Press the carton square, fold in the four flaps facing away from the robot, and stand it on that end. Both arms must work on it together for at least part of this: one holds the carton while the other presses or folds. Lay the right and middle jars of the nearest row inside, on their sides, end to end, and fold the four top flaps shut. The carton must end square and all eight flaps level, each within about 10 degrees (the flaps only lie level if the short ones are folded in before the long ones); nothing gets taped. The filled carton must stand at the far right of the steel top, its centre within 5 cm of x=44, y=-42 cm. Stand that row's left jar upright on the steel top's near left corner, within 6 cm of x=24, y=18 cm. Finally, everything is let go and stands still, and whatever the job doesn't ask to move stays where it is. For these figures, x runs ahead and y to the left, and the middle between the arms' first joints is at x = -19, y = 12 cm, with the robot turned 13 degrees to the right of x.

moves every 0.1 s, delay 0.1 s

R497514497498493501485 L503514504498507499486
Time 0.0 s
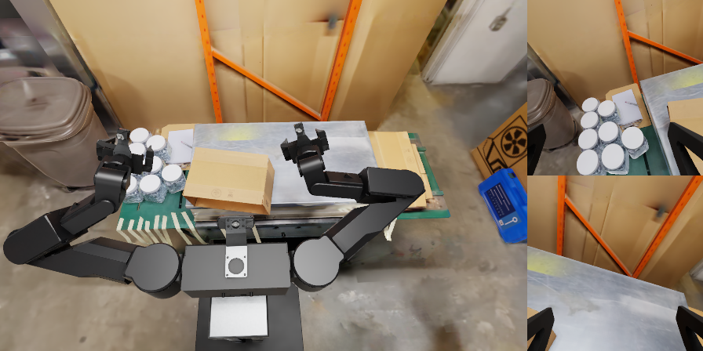C558 R535692404492533594593469519096e611685348 L408676381497536593595529492096e348689301

R494530496495485501485 L507531508495514499485
R502527494494491501492 L494527504494505500491
R503524493495492502486 L492524506494505499485
R492523493497484502485 L502526510496513498485
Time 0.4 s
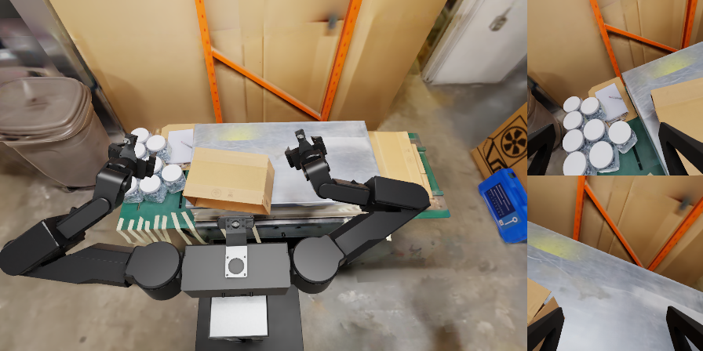C558 R533701402474538589588471538072e617691340 L413685383517539590592528471072e347689294

R499526494495491501492 L491526506494505499492
R506525496495493501486 L489526508494504499486
R495525496497485502486 L502533510494512499485
R503525498494493501492 L494531508492506499492
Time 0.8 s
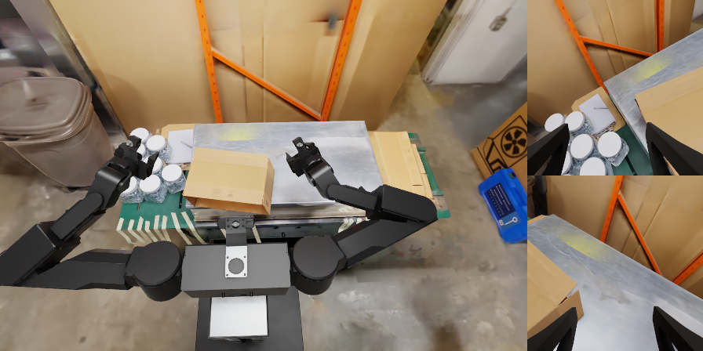C558 R529710397456542579578474557051e621694333 L414693385530543585586526457052e347689290

R512528504493496500485 L492529509493505499485
R500529501495487502485 L499533510493512499485
R506526503494494501492 L494530508492506499492
R513529506494496500486 L492529511493505498486
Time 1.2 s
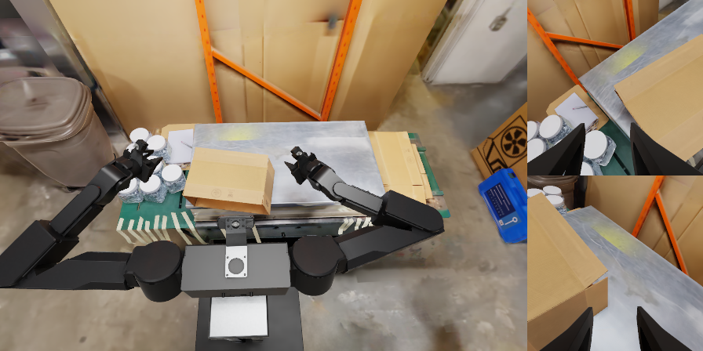C558 R530719396446546571570478568035e623695327 L414703388541549577580521444036e347688290

R500533500494488501485 L502532510494512498485
R506532502492494500492 L496531510493506500491
R509532505493495499488 L497531513494507499488
R502534501494489501488 L505533511495513499488
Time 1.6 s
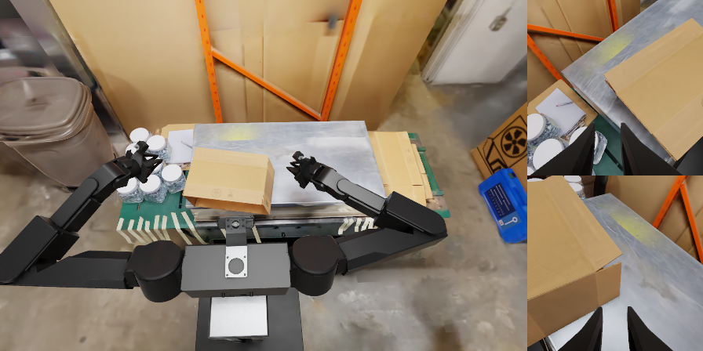C558 R527728393433549555555483582008e624696325 L416712390555551566568517429009e347689294

R506534502493493500495 L501533512493508499495
R507534505494494499496 L501532513494507499496
R501534502495489500500 L504535512495511499500
R503536503493492500500 L503535513493509499500
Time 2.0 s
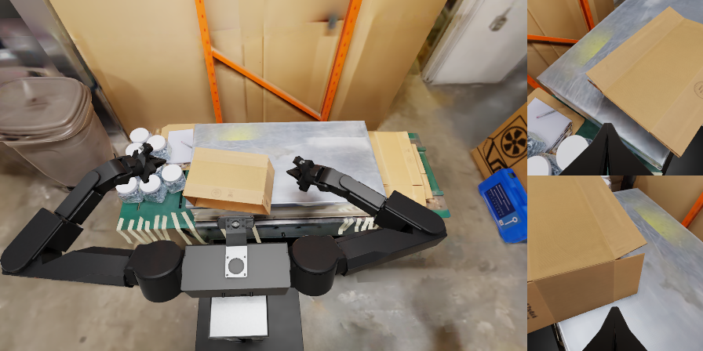C558 R527739392425552541542489590000e623698327 L418723394566554553557511418000e347693302

R501537505494493500500 L502536514494508499500
R498536503495491500500 L502534513495509500500
R499539501494491499500 L503538513493508500500
R502527504496496499500 L502525510496504500500
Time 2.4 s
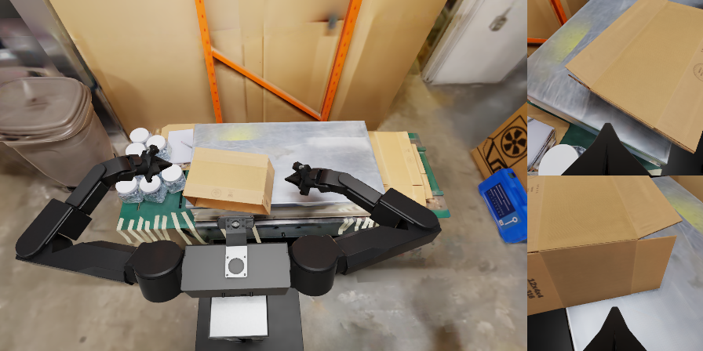C558 R526749391420553528529493595000e622700330 L419732397572555542546507411000e349697310

R502521505497498499500 L500521508497503500500
R500521502497496500500 L501521505497505500500
R498524501496495500500 L504523507496505500500
R500522502496497499500 L503522506496504501500
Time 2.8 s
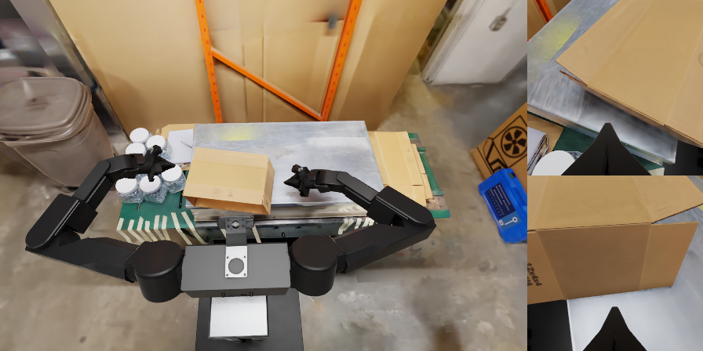C558 R525754390418553521523496597000e620703334 L420737399575555535540505408000e350700316

R501518503497498499500 L501518505497502501500
R501516502498498499500 L501516504497502500500
R500516501498498499500 L502516502497503500500
R500516500497498499500 L502516503498502501500
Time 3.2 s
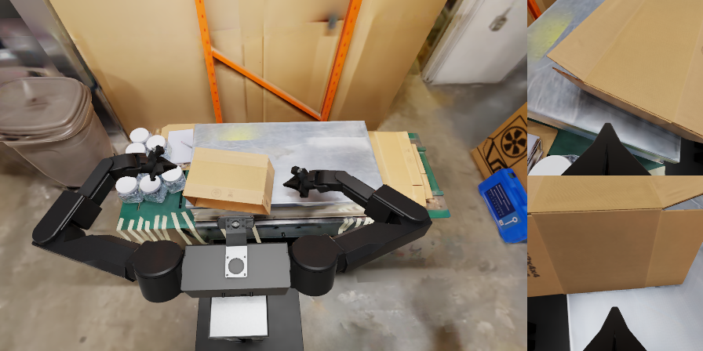C558 R525757391417554518519497598000e619704336 L420740401577555531536503407000e351702319

R500516501497498499500 L502516503498502501500
R500514502 L503514501497502500500
R500512502 L502512502
R500509501 L501509500
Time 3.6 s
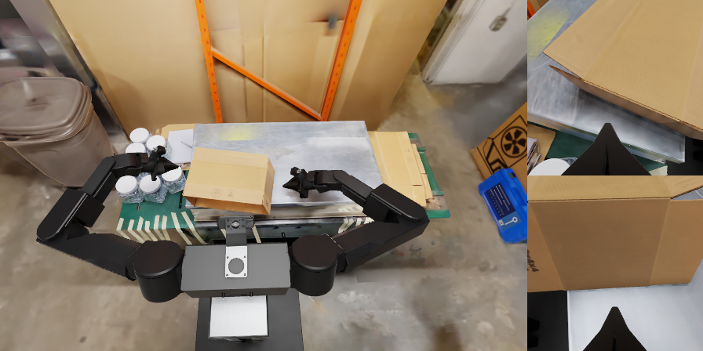C558 R525759391417554515517498599000e618705337 L420742402578556529534502406000e352704322

R500509500 L501508499
R500508500 L502508499
R500508500 L502508499
R500506500 L502506499
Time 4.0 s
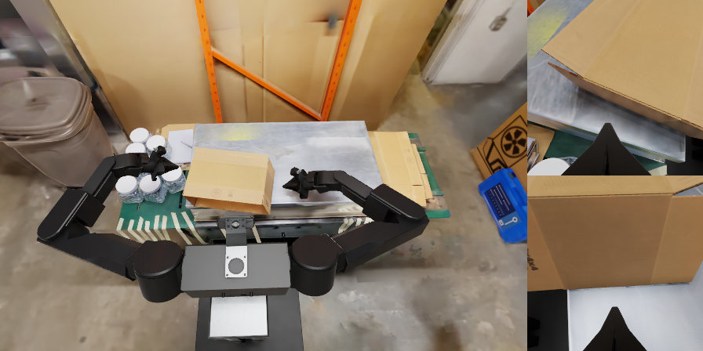C558 R525761390417554515517499599000e618705338 L421744402578556529534501406000e352704322

R501504501 L501503499
R501502501
hold
hold
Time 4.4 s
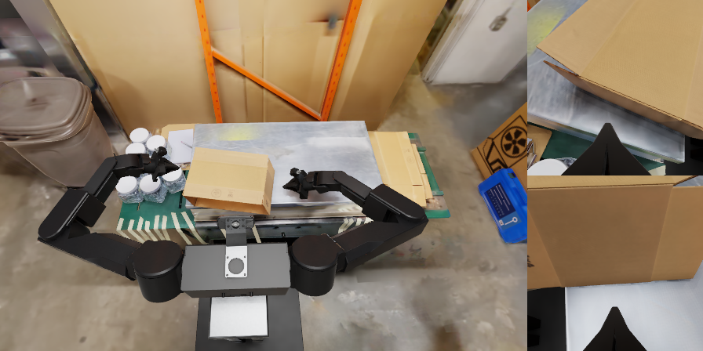C558 R525762391418555515517499599000e617707339 L421744401578556528534501406000e353705323

hold
R488508500 L511509500
R478514501 L520515500
R478512497 L521513496
R484507497 L523506494500504500500
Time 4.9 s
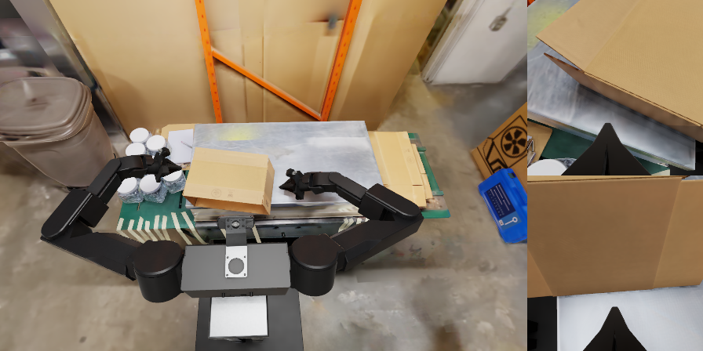C558 R518766391417554514517500599000e615709342 L425749403577557529536500407000e354707325

R489504500 L519504497
R489505498 L520504495
R491503497 L519503493
R494500496 L516500494
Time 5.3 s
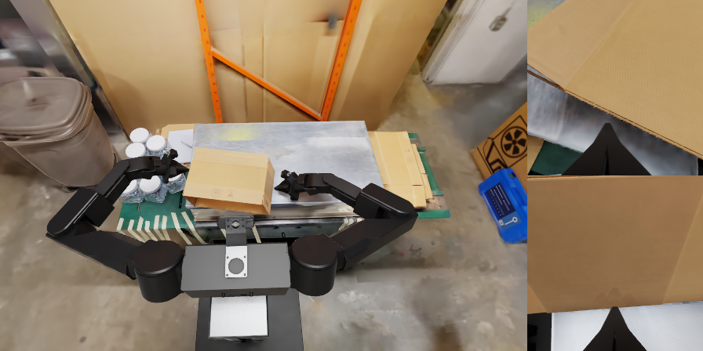C558 R516768392417554515517500598000e614711344 L430751403577557529535500406000e355708327

R498498498 L514498495
R498498498 L514498494
R498498498 L512498494
R498498498 L512498494
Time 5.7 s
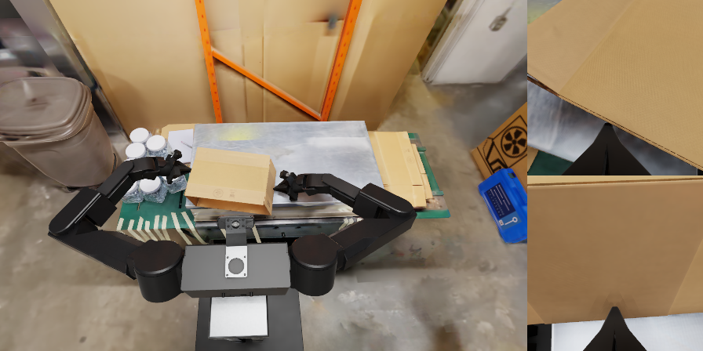C558 R516768392417554515518500598000e613711344 L432751403577557530536500407000e355709327

R499498498 L514498493501503499500
R499498498 L516499493501503499500
L513499493500503499500
L510498493500503499500
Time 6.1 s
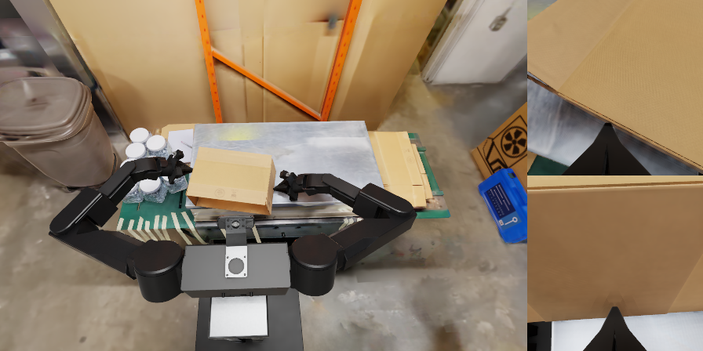C558 R516768392417554515518500598000e613711344 L435751403577557530536501407000e355709328

L507498494
L507498495
L506498495
L506498495
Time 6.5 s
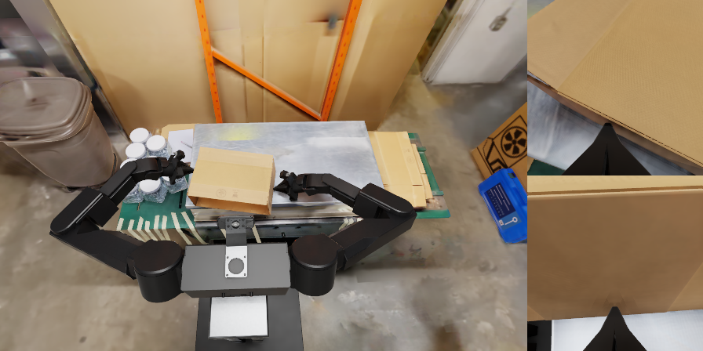C558 R516768392417554515518500598000e613711344 L435751403577557530535501406000e355710328

L505499496
L503500498
hold
hold
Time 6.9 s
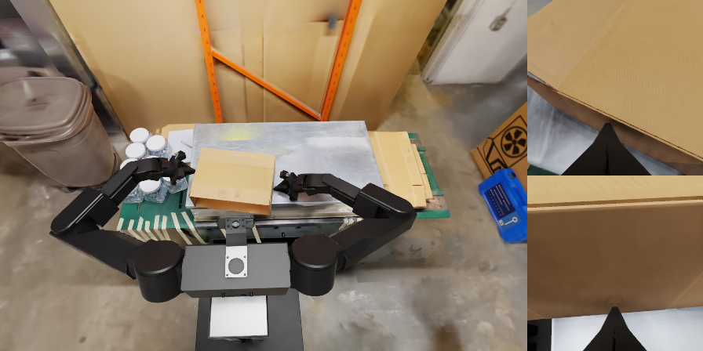C558 R516768392417554515518500598000e613711344 L436751402577557529534501406000e356710328

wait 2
L502500499
L504500499
L504500499
hold
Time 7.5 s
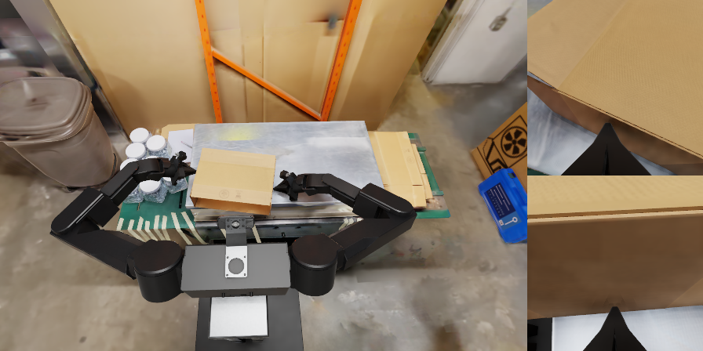C558 R516768392417554515517500598000e613711344 L438751401578556528533501406000e356710328

R508498504498496501500
R515496507497492502500
R521497532497495501500
R520497551497497500500 L498500501
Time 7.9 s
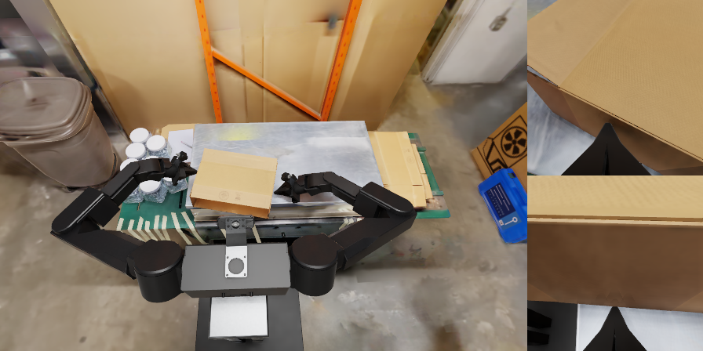C558 R519766392415553499502505600000e611710348 L438751401578556528533501406000e356710329

R512498547497498500500 L498500501
R512498546497498500500 L498500501
R514497544495495501500
R511499543
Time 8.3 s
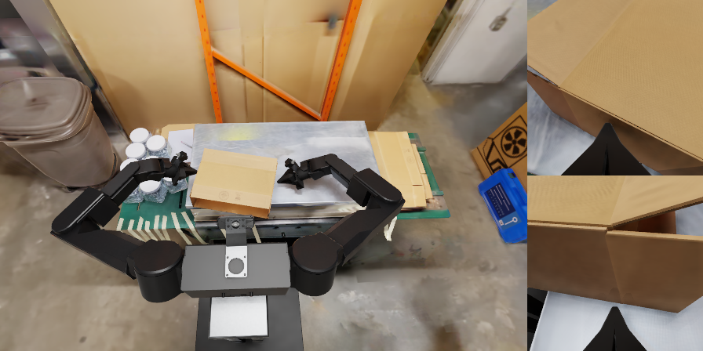C558 R521764401414550486490512599000e604710356 L438751401578556528533501406000e356710329

R496501534499502499500
R484503516498499499500
R481503506
R477499495499500500500
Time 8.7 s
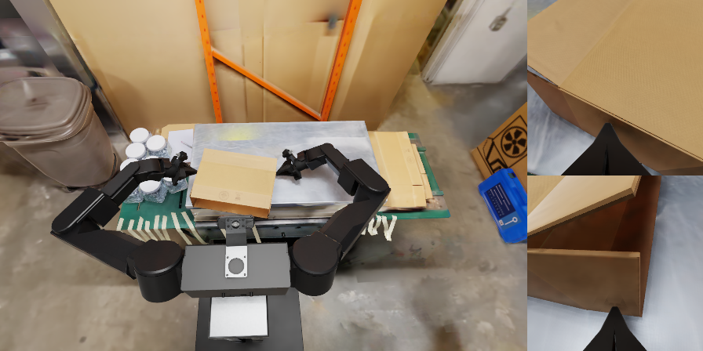C558 R515765409415550485491513599000e597710363 L438751401578556528533501406000e356710329

R486499485
R489499481
R507498492500501501500
R522497502501503502500
